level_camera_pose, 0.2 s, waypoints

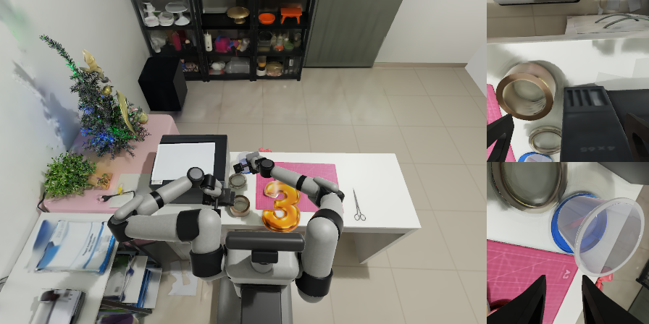R 22 1099 719, -17 90 39, -32 -43 84, 28. L -126 1050 485, 1 100 1, -100 0 7, 90. Camera 1232, -2 83 56, 100 2 0
R506775430483590539468457584028 L469762371501600501400500507090

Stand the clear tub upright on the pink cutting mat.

R504775431483590541466456583028 L469762371501600501400500507089
